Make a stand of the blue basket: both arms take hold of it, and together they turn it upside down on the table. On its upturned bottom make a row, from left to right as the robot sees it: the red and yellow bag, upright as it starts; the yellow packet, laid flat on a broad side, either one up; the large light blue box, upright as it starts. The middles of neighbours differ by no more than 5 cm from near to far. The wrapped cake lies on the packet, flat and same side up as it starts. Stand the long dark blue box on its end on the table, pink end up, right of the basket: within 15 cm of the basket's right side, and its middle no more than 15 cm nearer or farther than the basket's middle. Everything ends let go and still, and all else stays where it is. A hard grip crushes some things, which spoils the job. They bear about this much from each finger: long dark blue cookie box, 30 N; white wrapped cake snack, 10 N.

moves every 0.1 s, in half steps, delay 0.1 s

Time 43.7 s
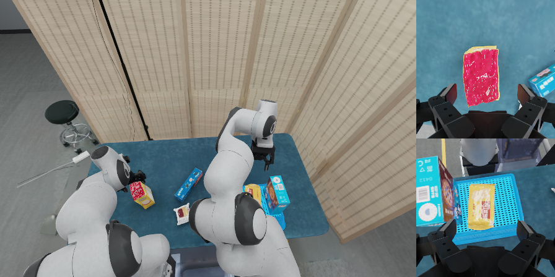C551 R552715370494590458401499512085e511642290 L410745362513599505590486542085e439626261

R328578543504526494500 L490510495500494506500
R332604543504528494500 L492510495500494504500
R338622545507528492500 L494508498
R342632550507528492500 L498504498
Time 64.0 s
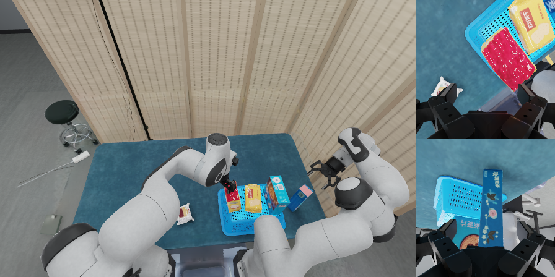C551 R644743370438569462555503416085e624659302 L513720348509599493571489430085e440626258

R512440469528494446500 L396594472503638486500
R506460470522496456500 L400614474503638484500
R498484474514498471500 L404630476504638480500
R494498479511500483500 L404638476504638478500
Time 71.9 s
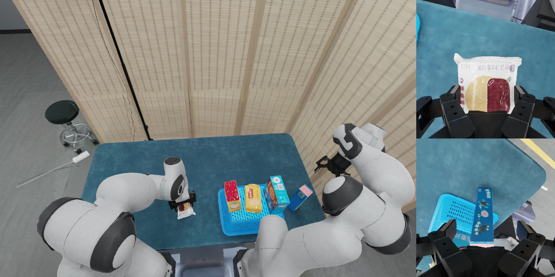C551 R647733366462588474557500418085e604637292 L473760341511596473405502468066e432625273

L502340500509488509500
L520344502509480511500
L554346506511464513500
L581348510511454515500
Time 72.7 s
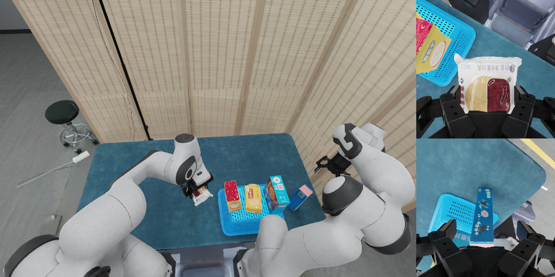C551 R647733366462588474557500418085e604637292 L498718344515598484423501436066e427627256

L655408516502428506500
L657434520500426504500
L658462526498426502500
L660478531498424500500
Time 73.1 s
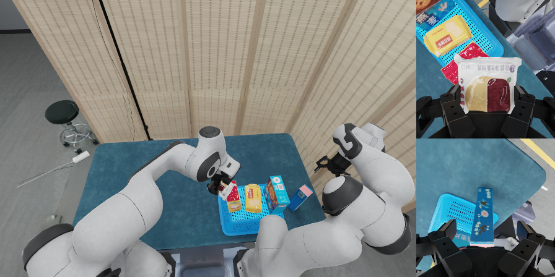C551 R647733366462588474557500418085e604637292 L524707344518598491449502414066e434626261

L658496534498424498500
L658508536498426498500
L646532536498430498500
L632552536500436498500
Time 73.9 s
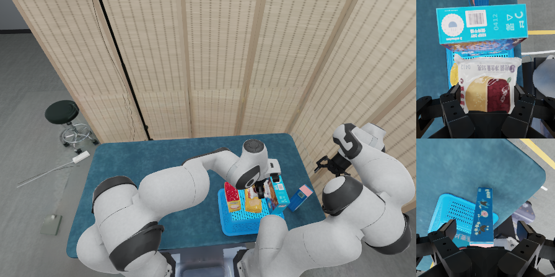C551 R647733366462588473557500418085e604637292 L563724348526597498502497400066e453626287

L500602524510490505500
L491594517510494505500
L489570511510494503500
L487550509512496503500
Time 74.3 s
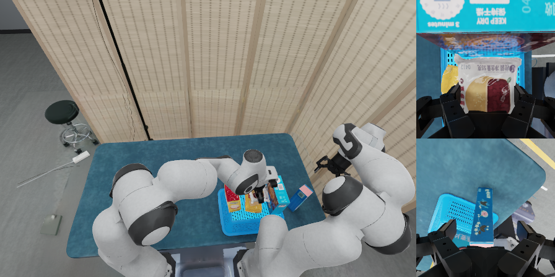C551 R647733366462588473557500418085e604637292 L566743350525597497507495400066e459630298

L487524511512496503500
L487506511514496505500
L487494515514496505500
L487488515514496505500
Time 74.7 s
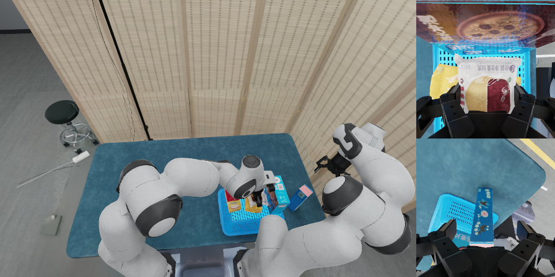C551 R647733366462588473557500418085e604637292 L566750349525597496507494400066e461632303

L487486515514496503500
L487486517512496503500
L487486517512496503500
L485484517512496503500
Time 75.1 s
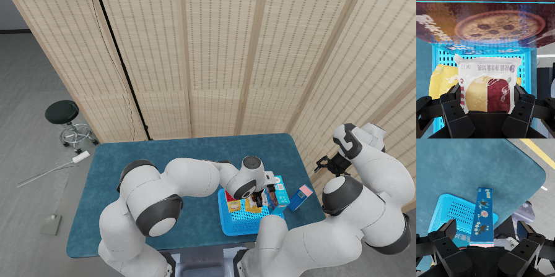C551 R647733366462588473557500418085e604637292 L566751349525597497507495400066e461632303

L487484517512496503500
L487484515512496503500
L485484513512498503500
L487484507510498503500
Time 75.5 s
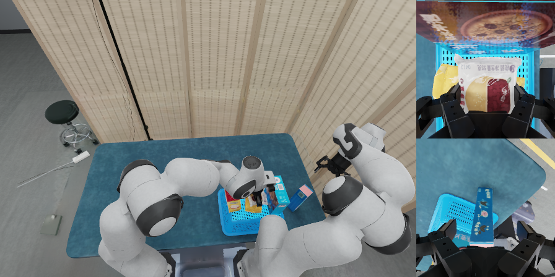C551 R647733366462588473557500418085e604637292 L566751351525597500508497400066e461632303

L488486501506500502500
L488488499
L490492497
L492498499
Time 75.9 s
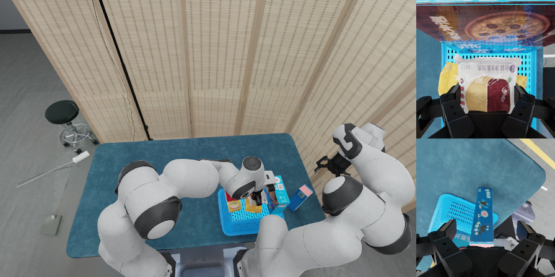C551 R647733366462588473557500418085e604637292 L565749351525597502508500400066e461631301

hold
hold
L502504500
L504502500
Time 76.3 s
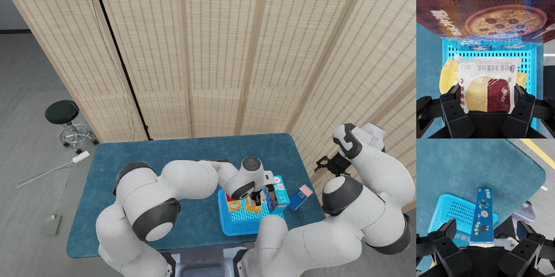C551 R647734366462588473557500418085e604637292 L563749351524597503509501400066e460631300

L504502500
L504502500
L506502500
L506500500
L506500500
L506504500
L506506500
L506514500
L506522500
L506522500
L508520503
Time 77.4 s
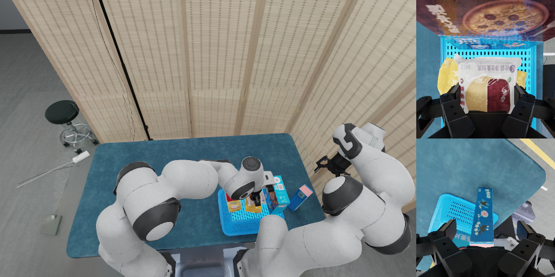C551 R647734366462588473557500418085e604637292 L563750350523597502508500400066e460631301

L508514505502500498519
L510510505502500498519
L510508505502500498518
L510506505502500498506
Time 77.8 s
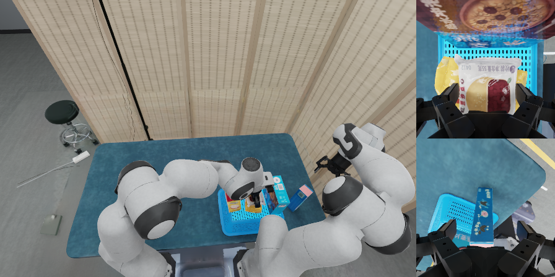C551 R647734366462588473557500418085e604637292 L563751350523597502508500400085e461631301

L508506505
L506506502
L504504502
L504502502
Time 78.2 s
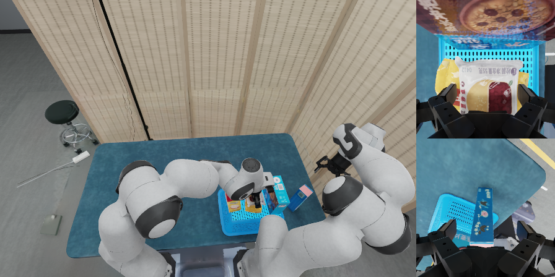C551 R647734366462588473557500418085e604637292 L564752351524597502508500400085e461632302

hold
hold
hold
hold
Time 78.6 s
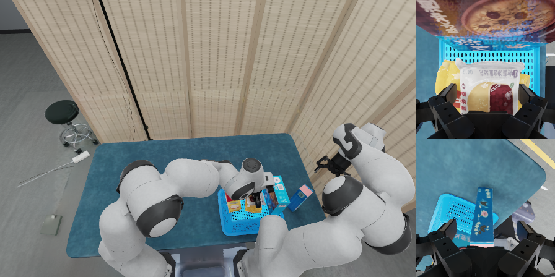C551 R647733366462588473557500418085e604637292 L564752351524597502509500400085e461632302

hold
L496494498
L494488498
L490466497
L486446497
L480422494
L477404492
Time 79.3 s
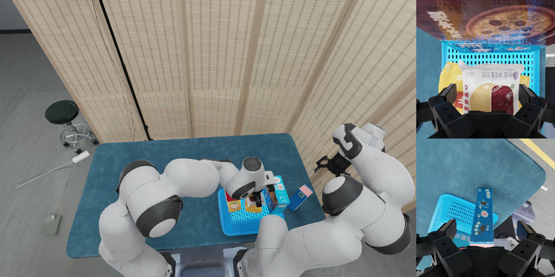C551 R647733366462588473557500418085e604637292 L565749352524597503509501400085e460631300

L467388489
L459380487
L431374487498502502500
L409372487498502506500
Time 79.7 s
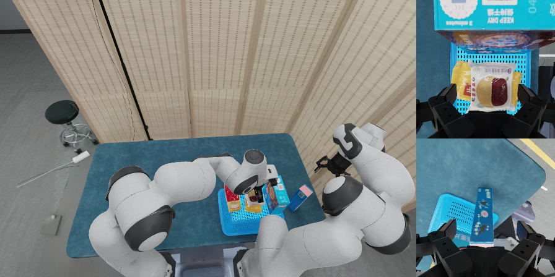C551 R647733366462588473557500418085e604637292 L562733352523597504510501400085e455628291

L375384486497502508500
L351398482495504508500
L331434479495504508500
L318468474495504510500
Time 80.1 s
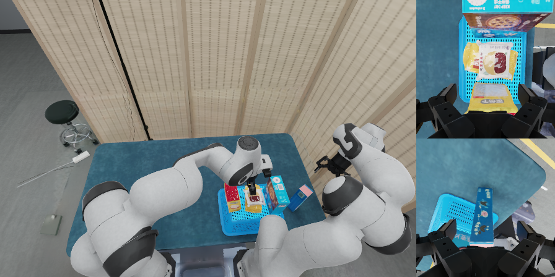C551 R647733366462588473557500418085e604637292 L548719354518598503510501400085e448625280

L318514470497502508500
L326546464495502508500
L350574464496502504500
L372588464496502504500
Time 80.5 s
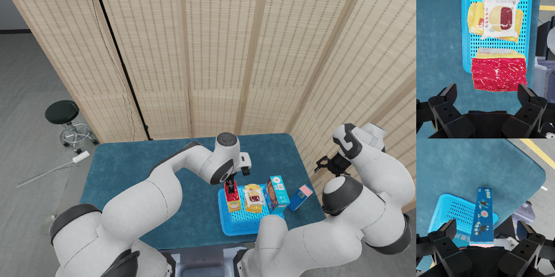C551 R647733366462588473557500418085e604637292 L521720353509600502510501400085e439625267

L412582471
L440572475
L466548479498502494500
L479528482498502494500
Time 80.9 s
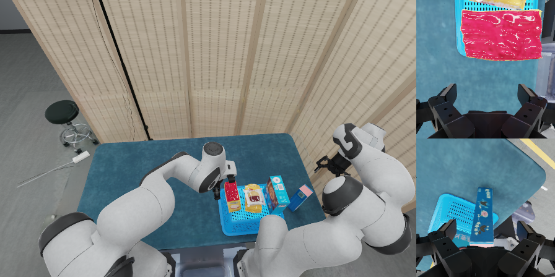C551 R647733366462588473557500418085e604637292 L511731351506600502510501400085e437625264

L487514485499502492500
L491506487499502492500
L493504487499504492500
L491504487498502494500
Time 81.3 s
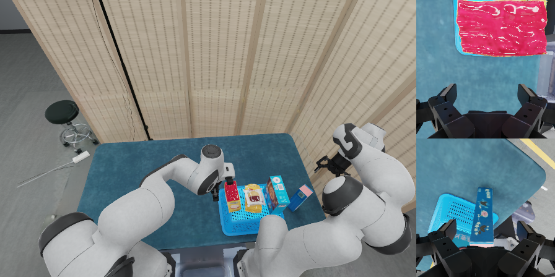C551 R647733366462588473557500418085e604637292 L510732351506600502510501400085e437625264

L491504485498502494500
L491504485498502494500
L491504487498502494500
L491500489
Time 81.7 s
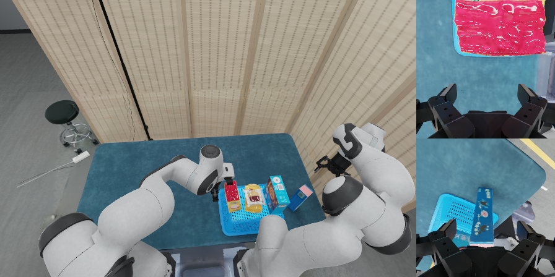C551 R647733366462588473557500418085e604637292 L510733350508600500509500400085e437625263

L494498494
L498496496
L502498498
hold
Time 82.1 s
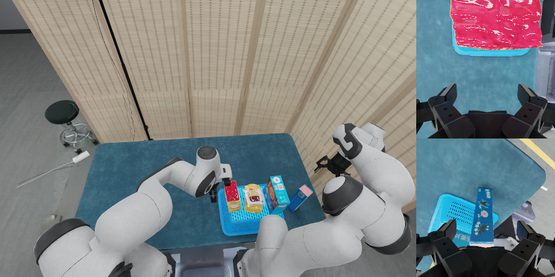C551 R647733366462588473557500418085e604637292 L509733350509600501509500400085e437626261

hold
hold
hold
hold
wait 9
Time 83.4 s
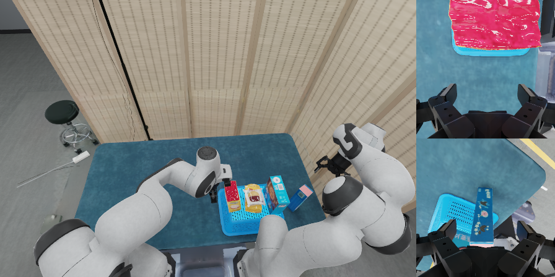C551 R647733366462588473557500418085e604637292 L509733349509600501509500400085e437626260

L504498502
L504496502
L502496500
L502496500
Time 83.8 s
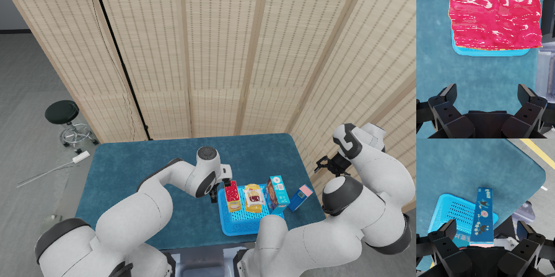C551 R647733366462588473557500418085e604637292 L509733350509600501509500400085e437626261

hold
hold
hold
hold
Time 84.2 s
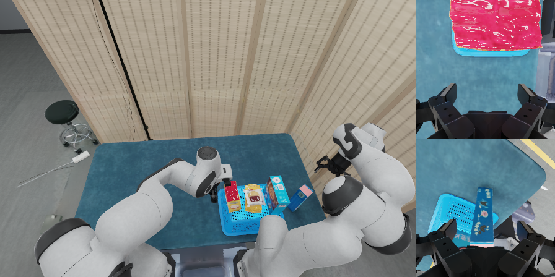C551 R647733366462588473557500418085e604637292 L509733350509600501509500400085e437626261

done
